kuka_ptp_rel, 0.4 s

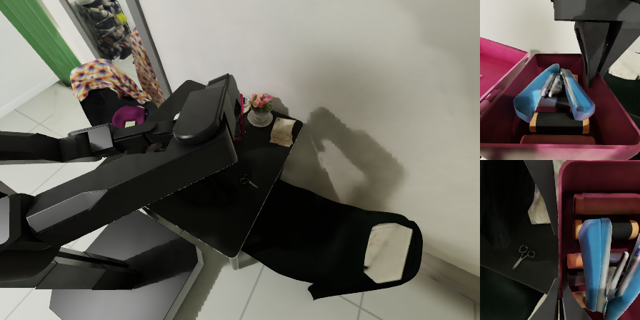R joints -97 35 113 -63 10 74 -28, 533 -304 196, -2 8 -100, 85 53 2, 2. L joints 41 8 -49 60 26 -11 -9, 536 -230 174, 54 -84 -9, -84 -55 0, 86. Camera 129 -572 805, 46 25 -85, 48 -88 0

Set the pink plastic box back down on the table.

R: PTP_REL {A1 0.03, A2 0.00, A3 0.00, A4 -0.05, A5 -0.14, A6 0.07, A7 0.13}
R: GRIP(0.0)
L: PTP_REL {A1 -0.04, A2 0.02, A3 0.28, A4 0.26, A5 0.08, A6 0.19, A7 -0.52}
L: GRIP(97.2)
